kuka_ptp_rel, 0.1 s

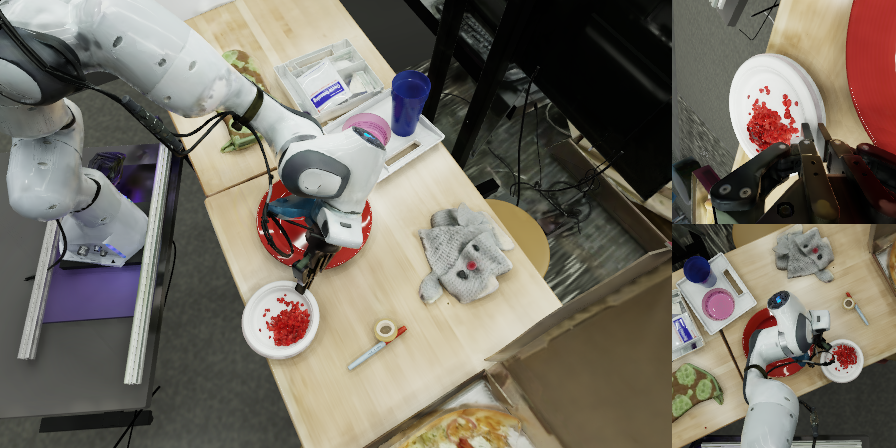R joints 5 16 -18 -120 -31 113 48, 453 -222 42, -41 -46 -79, 54 57 -62, 11. Camera 504 -529 915, 3 45 -89, 100 -7 -1

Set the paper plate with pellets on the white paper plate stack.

PTP_REL {A1 -0.01, A2 0.03, A3 0.01, A4 0.05, A5 -0.06, A6 -0.11, A7 -0.12}
GRIP(0.0)
